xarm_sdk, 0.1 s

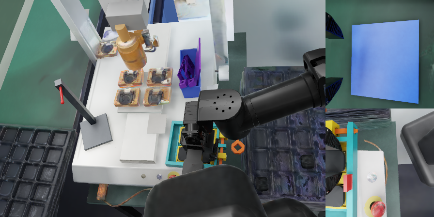R 341 -57 34, -2 -4 -100, 42 91 -4, 37. L 227 662 38, 4 15 -99, -97 25 0, 66. Camera -1 -9 967, 50 3 -86, -25 -95 -18
right.set_servo_cartesian([341.1, -57.4, 33.6, -177.6, -0.1, 155.4])
right.set_gripper_position(332)
left.set_servo_cartesian([227.1, 662.1, 37.9, -179.8, 8.7, -104.5])
left.set_gripper_position(595)

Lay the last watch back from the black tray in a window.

right.set_servo_cartesian([341.7, -57.6, 33.1, -178.0, -0.2, 155.4])
right.set_gripper_position(443)
left.set_servo_cartesian([227.2, 661.9, 37.8, -179.9, 8.7, -104.6])
left.set_gripper_position(598)
